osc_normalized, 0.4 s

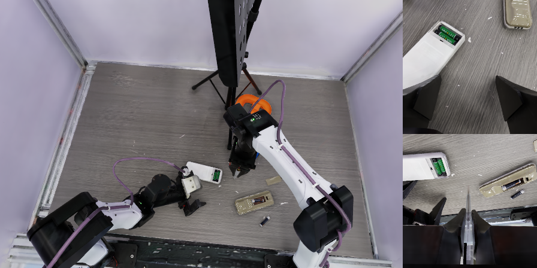R 270 -97 123, -7 1 -100, -24 -97 1, 10. L 219 19 22, 33 -85 -41, -91 -40 8, 85. Camera 61 6 892, 40 2 -92, 7 -100 1

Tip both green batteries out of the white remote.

[0.000, 0.000, 0.000, 0.000, 0.000, 0.000, 1.00, 0.030, 0.070, -0.076, 0.032, 0.053, 0.015, -0.99]
